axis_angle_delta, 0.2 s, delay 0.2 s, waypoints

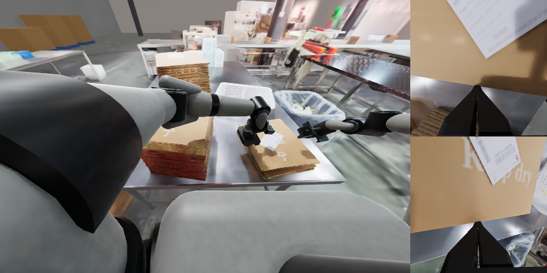R 467 -419 70, 34 26 -90, 90 20 40, 0. L 438 -145 53, 17 -14 -97, -97 -19 -14, 0. Base. Camera 63 61 499, 69 0 -72, 0 -100 0

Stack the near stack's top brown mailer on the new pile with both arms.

right position: -0.2 -0.7 -2.5; rotation: 0.61 0.37 0.70 1.9
left position: -0.9 -1.5 -1.3; rotation: -0.79 -0.14 -0.60 2.2
